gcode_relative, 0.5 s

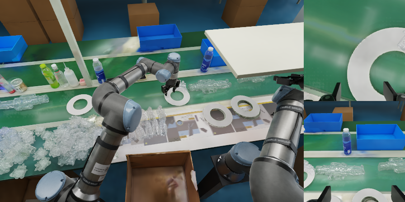R 260 -660 429, 84 0 -54, 0 -100 1, 88. L 552 -207 74, 0 0 -100, 34 -94 0, 66. Camera -221 47 960, 63 -10 -77, -16 -99 0

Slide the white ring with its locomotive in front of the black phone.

T2 G91 G1 X-2.9 Y0.1 Z-22.2 A0.0 B0.0 C0.0 S66.2
